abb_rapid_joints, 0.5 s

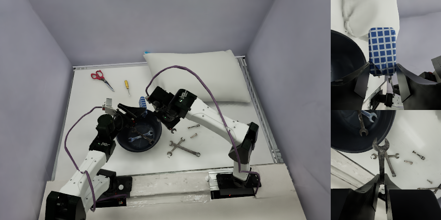R joints 56 109 115 -78 3 11, 215 21 209, 21 23 -95, 70 -71 -1, 10. L joints -13 53 24 16 19 -72, 294 148 199, 82 -53 -21, 5 -29 96, 52. Camera -111 41 969, 47 -1 -88, -3 -100 -1
T_ROB_R: MoveAbsJ [55.9,109.1,115.2,-77.6,3.2,11.2], vmax, fine, tool0;
T_ROB_R: g_MoveTo 10.3;
T_ROB_L: MoveAbsJ [-13.5,52.6,23.7,16.3,19.0,-72.4], vmax, fine, tool0;
T_ROB_L: g_MoveTo 52.5;

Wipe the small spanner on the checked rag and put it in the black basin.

T_ROB_R: MoveAbsJ [60.6,123.7,131.3,-78.4,4.2,11.8], vmax, fine, tool0;
T_ROB_R: g_MoveTo 0.0;
T_ROB_L: MoveAbsJ [-1.1,53.8,24.6,14.8,23.2,-70.6], vmax, fine, tool0;
T_ROB_L: g_MoveTo 11.6;
